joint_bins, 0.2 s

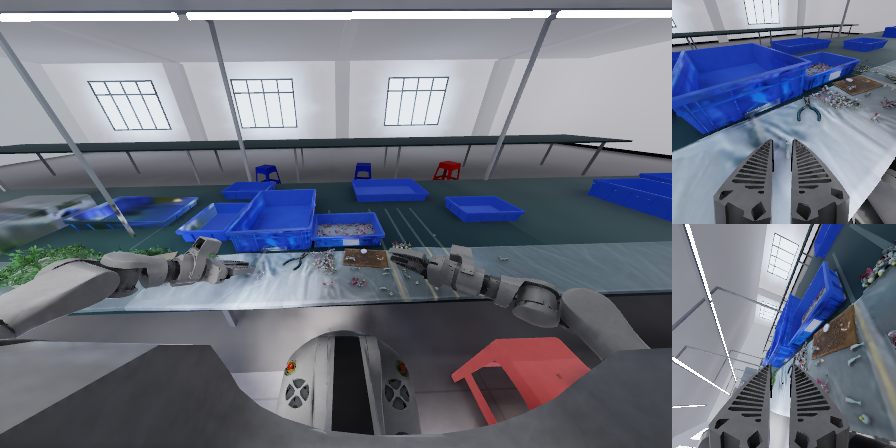R joints -101 -35 18 -104 101 -57 13, 252 -157 155, 63 77 -13, 18 -31 -93, 32. L joints 118 68 -23 -107 -53 28 -25, 285 371 74, 70 -38 -61, -49 -87 -2, 31. Base. Camera -239 26 568, 86 2 -51, 1 -100 -1

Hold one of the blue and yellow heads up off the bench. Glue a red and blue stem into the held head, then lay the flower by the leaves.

128 128 128 128 128 128 128 72 133 123 121 123 132 136 124 68 128 128 128
